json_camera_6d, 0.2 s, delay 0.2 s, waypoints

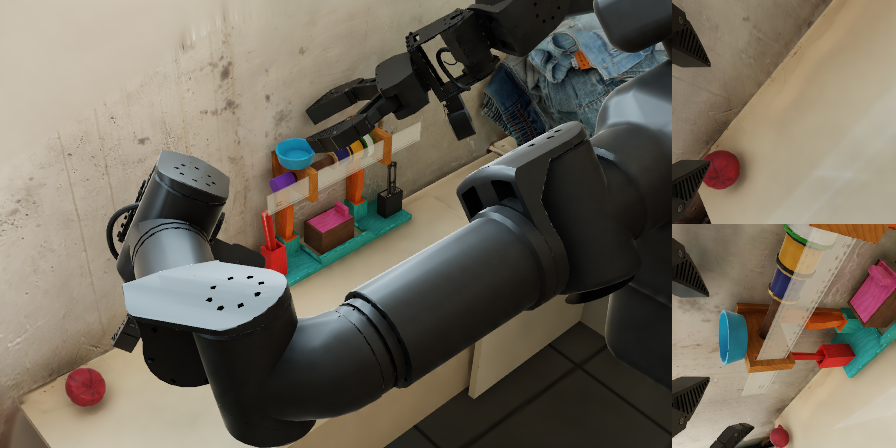R -35 -135 1235, -87 40 29, 2 61 -79, 74. L -270 119 1129, -44 48 76, -17 78 -59, 84. Camera 904, 0 -79 -61
{"right": {"position": [-0.035, -0.135, 1.235], "rotation": [0.494, 0.682, 0.539, 0.021, 0.611, -0.792], "gripper": 0.074}, "left": {"position": [-0.270, 0.119, 1.129], "rotation": [0.883, 0.392, 0.259, -0.174, 0.785, -0.595], "gripper": 0.084}}

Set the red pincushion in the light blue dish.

{"right": {"position": [-0.035, -0.134, 1.235], "rotation": [0.492, 0.686, 0.536, 0.012, 0.610, -0.792], "gripper": 0.074}, "left": {"position": [-0.316, 0.157, 1.109], "rotation": [0.833, 0.543, 0.111, -0.305, 0.616, -0.726], "gripper": 0.085}}
